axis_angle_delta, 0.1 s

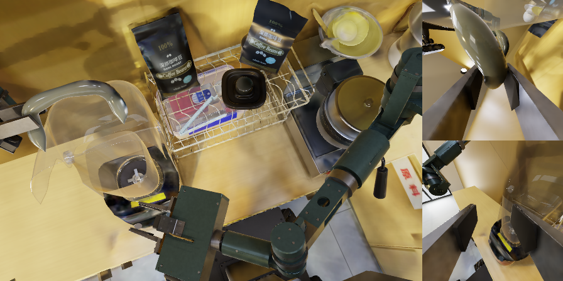R 302 192 458, 53 76 -37, 81 -58 -3, 42. L 489 277 627, -17 -96 21, 86 -25 -45, 26. Camera 232 78 1070, 27 -10 -96, -34 -94 0

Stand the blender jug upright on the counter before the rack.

right position: 1.6 1.8 0.1; rotation: -0.41 -0.42 -0.81 1.3; gripper: 4.2
left position: 0.0 0.0 0.0; rotation: -0.66 0.74 -0.14 0.1; gripper: 2.3
